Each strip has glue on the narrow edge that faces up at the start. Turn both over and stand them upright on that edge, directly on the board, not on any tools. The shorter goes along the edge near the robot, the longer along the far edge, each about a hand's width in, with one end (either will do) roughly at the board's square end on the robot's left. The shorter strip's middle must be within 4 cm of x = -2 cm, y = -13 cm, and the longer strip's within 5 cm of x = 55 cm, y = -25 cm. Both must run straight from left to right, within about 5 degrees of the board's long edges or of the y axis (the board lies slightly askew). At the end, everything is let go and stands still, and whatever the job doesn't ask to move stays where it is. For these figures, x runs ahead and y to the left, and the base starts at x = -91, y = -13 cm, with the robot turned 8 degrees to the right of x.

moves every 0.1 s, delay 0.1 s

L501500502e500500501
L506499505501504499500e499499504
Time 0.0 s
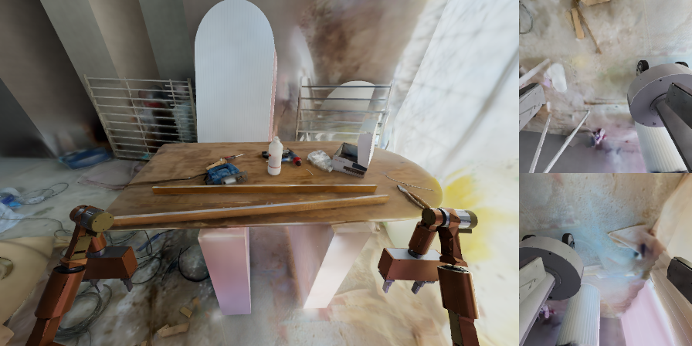C534 R614660314501598478600498496083e621644267 L382659315499598479600501503084e377645270 E500534

L511496510502508497500e498497508
L516494516503511496500e498494513
L521492520504513496500e497492517
L527489523504515495500e496490521
L531487524504518494500e495487524
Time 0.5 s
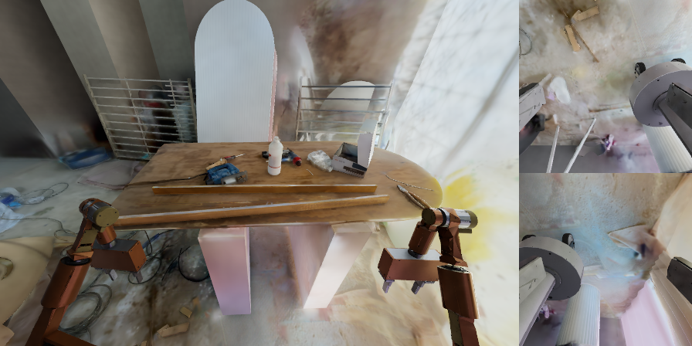C534 R614660314501598478600498496083e621644267 L390656323502599484599496487084e375642276 E500534

L535485524504521493500e495485527
L538483522504522493500e495482529
L540481520503522493500e494479530
L542480516502523493500e494476532
L542479511501524493500e494474532
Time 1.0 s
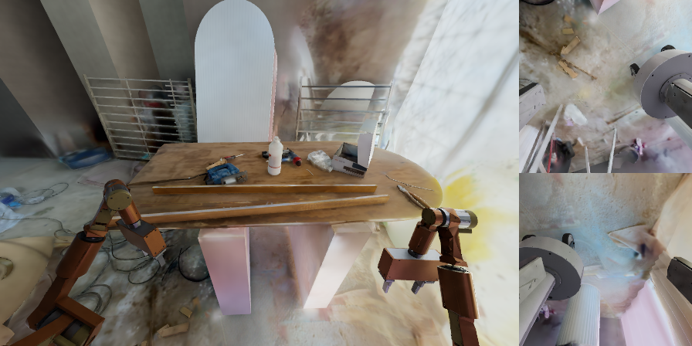C534 R614660314501598478600498496083e621644267 L412645336511599489583485446084e372630293 E500534

L540479505499524493500e493472531
L539479500498523493500e493469531
L536479495496522493500e492467530
L533479490495521494500e493465529
L529480487493519494500e492463527
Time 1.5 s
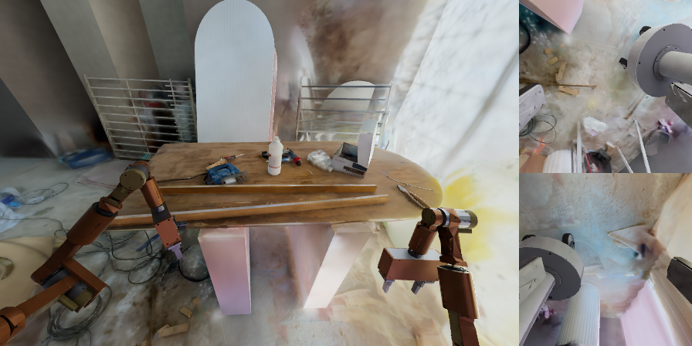C534 R614660314501598478600498496083e621644267 L433634335517596478550472418084e368614309 E500534

L525479484491517494500e492462525
L520478482491514494500e491462522
L517478481490512494500e491461520
L515477481488509495500e492461518
L513475482488506495500e492461515
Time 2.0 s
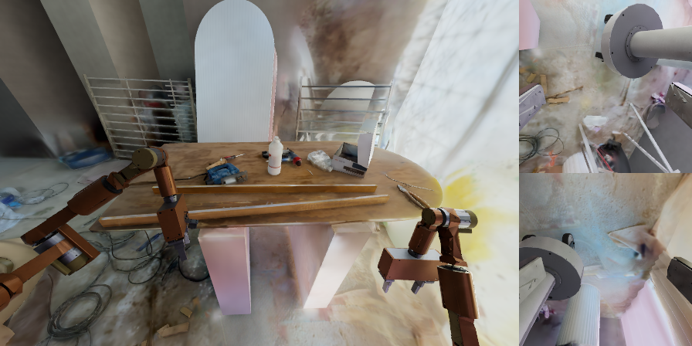C535 R614660314501598478600498496083e621644267 L444622326519588456525452416084e364593321 E500535

L512474483487505494500e491462513
L511473487487502494500e491463510
L511472489488499494500e491465508
L511471492489498493500e491467506
L511471495489497493500e492469504
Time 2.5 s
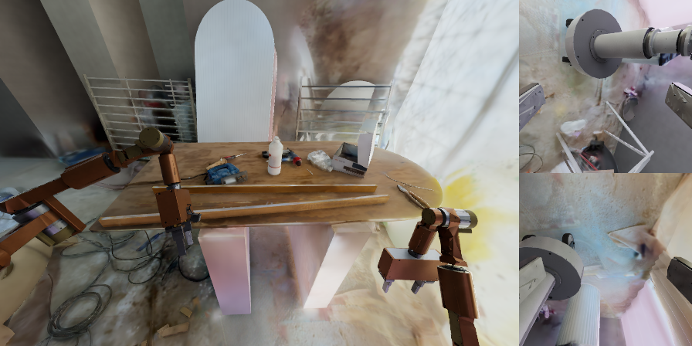C535 R614660314501598478600498496083e621644267 L451607319528572437516432429084e359574326 E500535

L511471498490495494500e492471503
L511472501491494494500e492474501
L510474503492494494500e493477500
L509477504493494494500e493480500
L508478504494494495500e494483499
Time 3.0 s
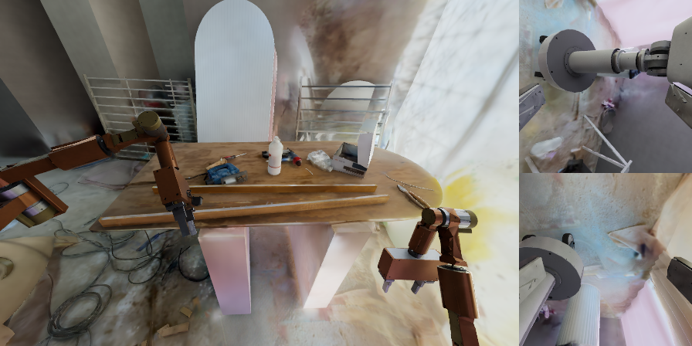C535 R614660314501598478600498496083e621644267 L456592320542558430514420442084e355560327 E500535

L507482505495495496500e496486499
L506486505495496496500e497489499
L504491503497497497500e497493499
L502495501e498497500
Le500499500
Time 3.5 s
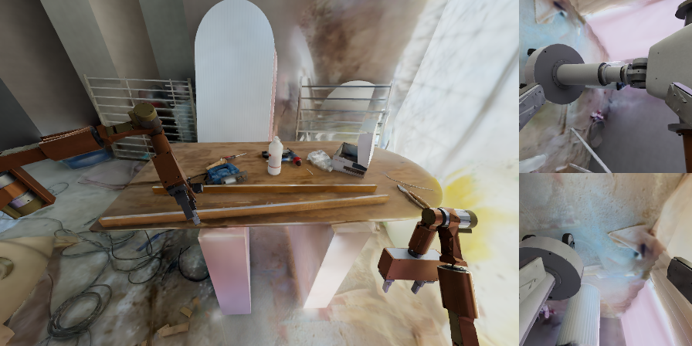C535 R614660314501598478600498496083e621644267 L459585323550551430513416448084e353554327 E500535

hold
hold
L501502499
L501502499
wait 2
R497498501501497501500
R495496502502495502500
R490493503503491503500
